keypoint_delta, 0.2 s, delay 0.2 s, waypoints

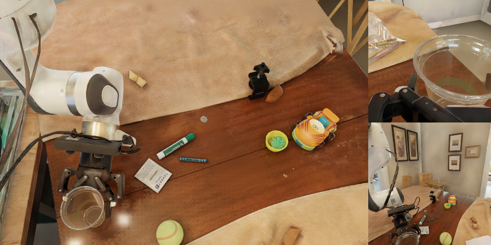R -220 719 129, -10 34 -94, -99 0 11, 89. Camera 785, 0 89 46, 100 0 0

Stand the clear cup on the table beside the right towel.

R499499504501499501501502501
